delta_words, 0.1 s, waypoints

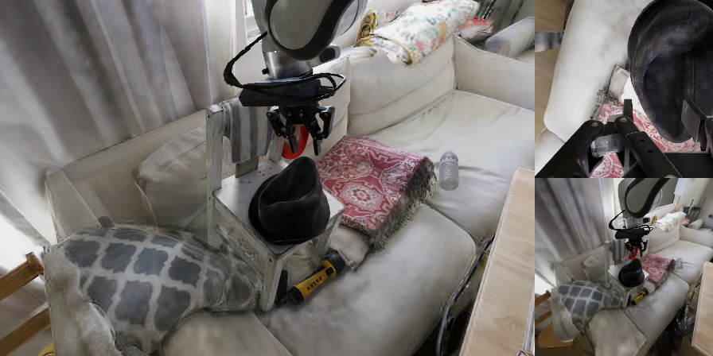R 59 401 517, 18 98 -13, -87 21 44, 51. Camera 842, -4 68 73, 100 6 0

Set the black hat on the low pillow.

R right 15 down 67 near 8 tipleft 1 close 1
